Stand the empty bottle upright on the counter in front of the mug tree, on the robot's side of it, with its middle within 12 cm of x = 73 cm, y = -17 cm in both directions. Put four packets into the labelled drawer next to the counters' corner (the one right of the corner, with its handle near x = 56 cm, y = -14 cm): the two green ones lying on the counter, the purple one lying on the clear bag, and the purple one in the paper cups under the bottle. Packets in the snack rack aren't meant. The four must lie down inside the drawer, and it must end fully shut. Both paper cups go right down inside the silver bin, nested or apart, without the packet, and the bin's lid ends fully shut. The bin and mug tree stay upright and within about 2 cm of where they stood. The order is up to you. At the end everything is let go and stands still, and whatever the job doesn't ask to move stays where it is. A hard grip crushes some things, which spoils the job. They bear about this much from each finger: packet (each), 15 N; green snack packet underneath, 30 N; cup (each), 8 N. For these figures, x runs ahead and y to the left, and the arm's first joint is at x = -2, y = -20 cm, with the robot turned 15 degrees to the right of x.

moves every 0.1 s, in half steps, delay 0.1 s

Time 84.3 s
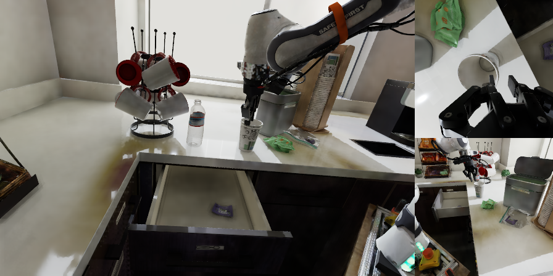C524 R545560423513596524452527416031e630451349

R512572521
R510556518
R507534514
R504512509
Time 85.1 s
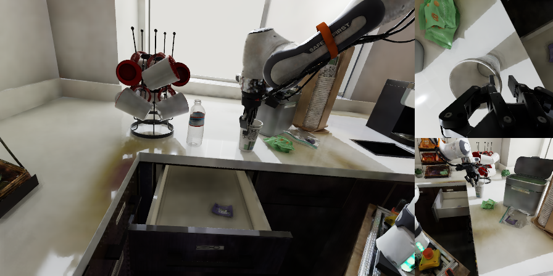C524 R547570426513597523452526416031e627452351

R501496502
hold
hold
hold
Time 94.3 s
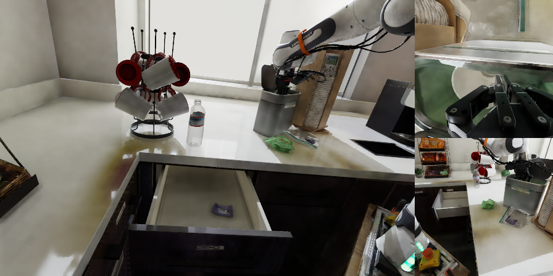C524 R600560502517597520429526435009e623465378

R498510497506504501521
R498504497506502501521
R498504497506502501519
R498504497506502501510
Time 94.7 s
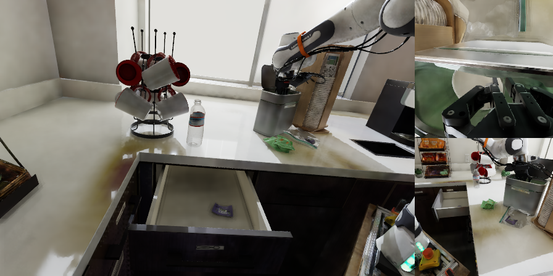C524 R600561502517596520429526435030e623465378

R498504494
R500500493
R502496492
R502494492
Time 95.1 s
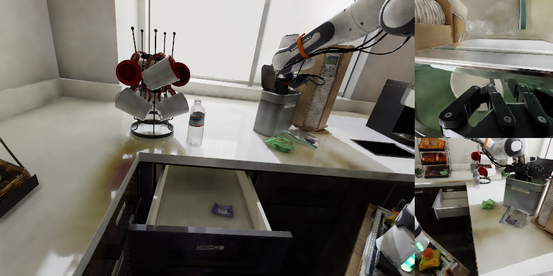C524 R600562502517596522428527436031e623465378

R503492493
R502494496
R503496498
hold
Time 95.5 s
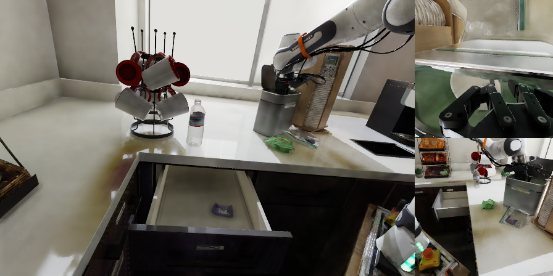C524 R600561502516596522428527436031e623464377

hold
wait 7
R496480498
R493460493
R488434489
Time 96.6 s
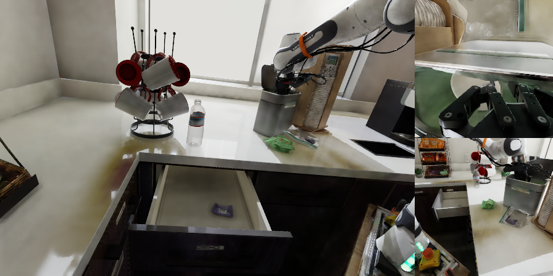C524 R600560501517596523428528436031e624463376

R488412482
R492384481
R496366483
R493350486499502506500
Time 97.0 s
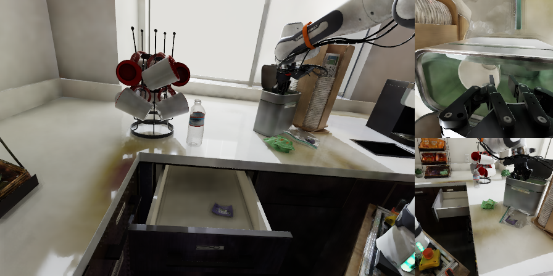C524 R598547500516596524428528436031e626461373

R487342487499500513500
R473342485501496533500
R457344479502492552500
R441354487502486564500
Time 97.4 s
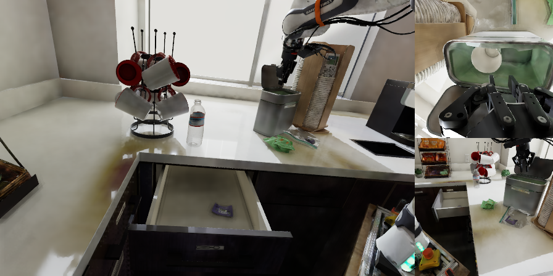C524 R595523500505596527425521438031e630457368

R433362495502484567500
R415394531501486548500
R400426566499488527500
R398476582498490511500
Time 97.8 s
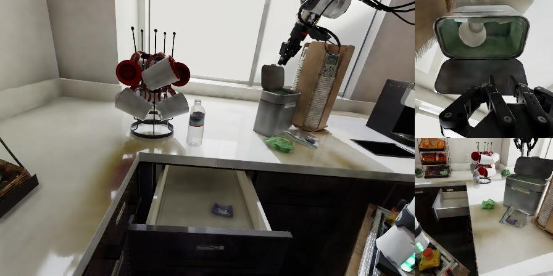C524 R587504501478593530423502436031e633456367

R399518593498492504500
R420552586496492501500
R440564572496494501500
R462544550497494502500
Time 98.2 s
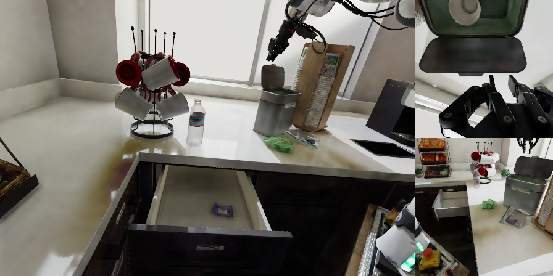C524 R575508511477593529424502434031e627462376

R476520529498496504500
R482498517499494506500
R484488508497494507500
R486490505497494507500
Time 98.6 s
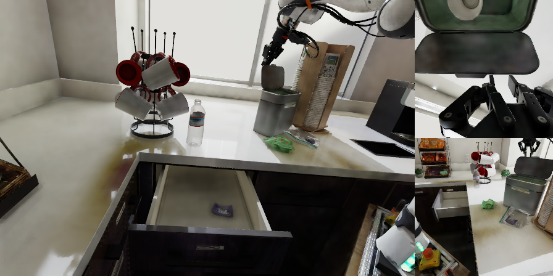C524 R574511514478593530424503435031e624466381

R486496505497494507500
R489502505498494504500
R493504505
R497504502
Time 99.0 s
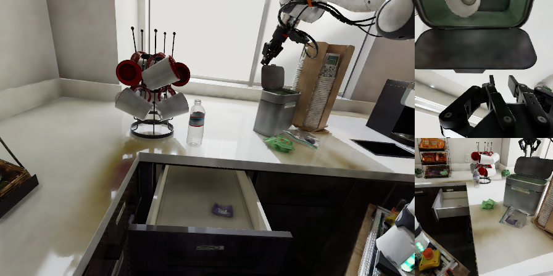C524 R572510515475593528425500433031e624467382

hold
hold
hold
hold
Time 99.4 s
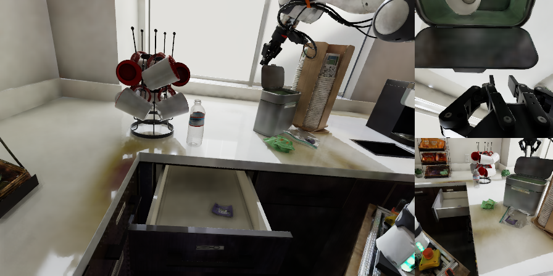C524 R572511515475593528426500432031e624468383

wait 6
R517504479
R533508463
R553508440
R566506423
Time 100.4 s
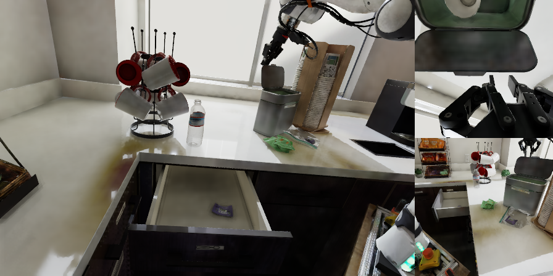C524 R574511513475593527426499433031e626465380

R574512410
R580522401
R579540403
R574556403
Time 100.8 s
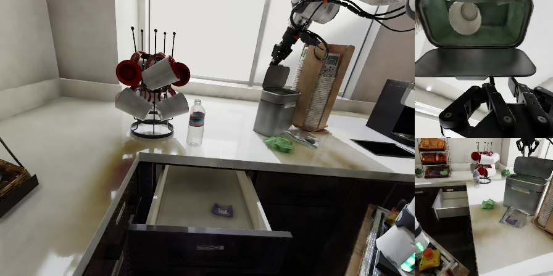C524 R584512503474593527426499433031e632458370

R563566416
R553570425
R540566441
R531558453
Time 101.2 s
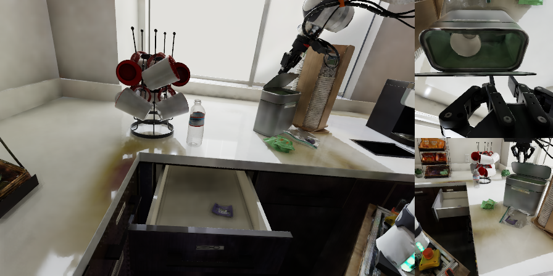C524 R592521494474593526426498433031e639453361

R524554464
R521550471
R519550478506500498500
R516550482506500498500
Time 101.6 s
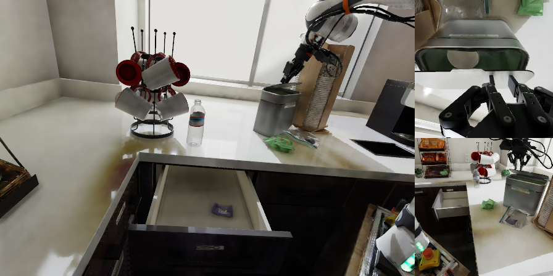C524 R595529490474593525426498433031e641451358

R513534487
R508518490
R505504494
R504498495
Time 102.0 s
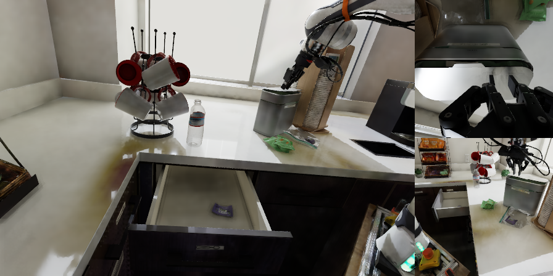C524 R596533488475593525426498433031e642451357

R502496496
R502498496
R502500496
R505500497
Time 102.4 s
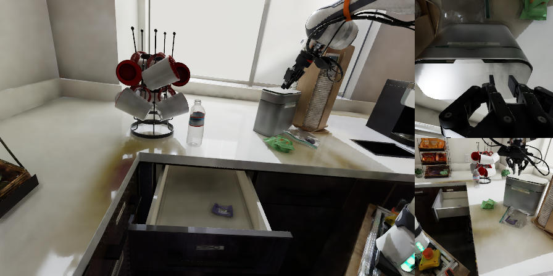C524 R596533488474593527426499433031e642451357

R504500499
hold
hold
hold
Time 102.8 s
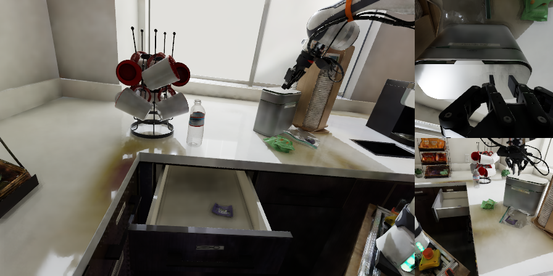C524 R596533488475593528426500433031e643451356

hold
R513490487
R527478472
R566478455492522503525
R600482441487542509525
